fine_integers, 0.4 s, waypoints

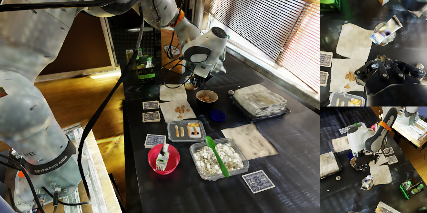R 721 123 77, 13 35 -93, 96 -28 3, 15. Camera 143 -413 572, 40 65 -65, 84 -54 -2
72088,12345,7696,-23194,-17415,-4664,1510

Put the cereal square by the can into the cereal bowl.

70061,3687,9571,-20104,-24066,59,1440
